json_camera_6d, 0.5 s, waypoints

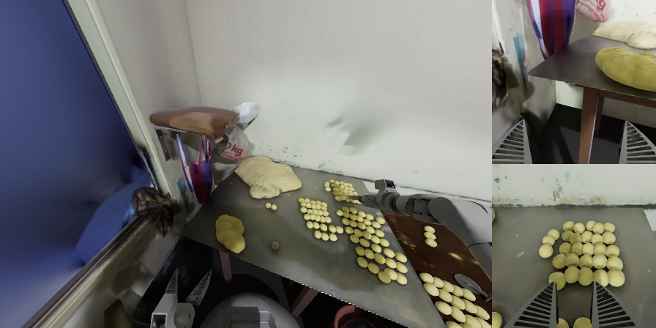R 601 189 760, 8 16 98, 98 18 -10, 45. L -204 424 537, 2 -14 99, 100 0 -2, 119. Base. Camera 647, 0 -84 -54
{"right": {"position": [0.601, 0.189, 0.760], "rotation": [0.192, -0.971, 0.141, 0.979, 0.178, -0.104], "gripper": 0.045}, "left": {"position": [-0.204, 0.424, 0.537], "rotation": [-0.006, -0.990, -0.142, 1.000, -0.003, -0.017], "gripper": 0.119}, "base": [0.000, 0.000, 0.000]}

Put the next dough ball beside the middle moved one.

{"right": {"position": [0.341, 0.142, 0.808], "rotation": [-0.269, -0.961, 0.063, 0.878, -0.218, 0.426], "gripper": 0.046}, "left": {"position": [-0.204, 0.424, 0.537], "rotation": [-0.004, -0.990, -0.143, 1.000, -0.002, -0.015], "gripper": 0.119}, "base": [0.000, 0.000, 0.000]}
